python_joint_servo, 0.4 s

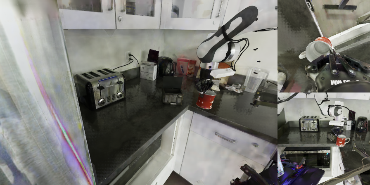R joints -44 34 22 -103 -17 133 -15, 592 -269 109, -2 -1 -100, 0 100 -1, 5. Camera 82 364 478, 82 -35 -45, -39 -92 1
arm.servo_j([-0.764, 0.594, 0.376, -1.796, -0.303, 2.324, -0.267])
arm.gripper.move(0.005)

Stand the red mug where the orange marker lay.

arm.servo_j([-0.657, 0.484, 0.345, -1.911, -0.283, 2.350, 0.084])
arm.gripper.move(0.000)
